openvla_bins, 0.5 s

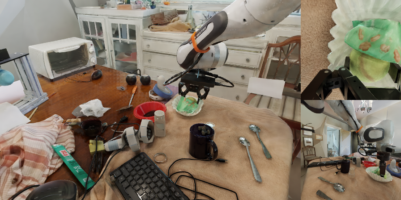R 195 11 904, -5 84 54, -96 -19 20, 62. Camera 518, -2 -86 -51

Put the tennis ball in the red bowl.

127 128 128 127 128 127 61
